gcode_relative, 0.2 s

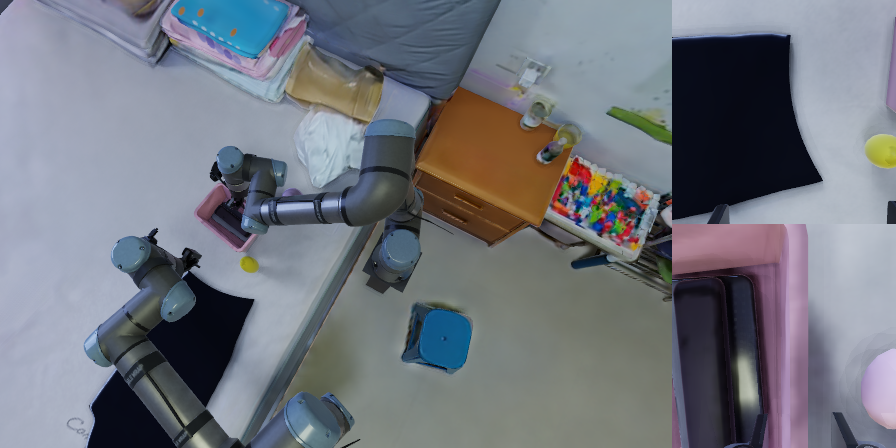R 545 -261 93, 2 8 -100, -17 -98 -9, 39. L 487 51 313, -4 1 -100, -12 -99 0, 87. Camera 46 -6 1445, 13 -24 -96, -88 -48 0

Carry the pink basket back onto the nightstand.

T1 G91 G1 X0.0 Y0.2 Z-3.3 A0.0 B0.0 C0.0 S35.0
T2 G91 G1 X0.0 Y0.0 Z0.0 A0.0 B0.0 C0.0 S87.6
